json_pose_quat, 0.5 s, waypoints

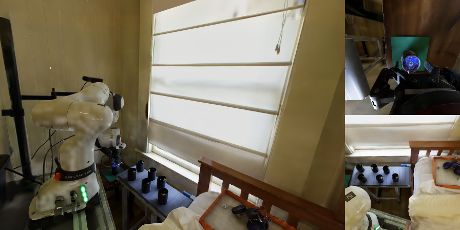R 271 550 -187, 0 -1 -100, -25 97 -1, 85. Camera -13 -613 556, 59 78 -22, 81 -58 7
{"arm": {"position": [0.271, 0.550, -0.187], "rotation": [0.000, -0.126, 0.992, -0.004], "gripper": 0.085}}

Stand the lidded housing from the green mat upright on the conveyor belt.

{"arm": {"position": [0.271, 0.549, -0.215]}}
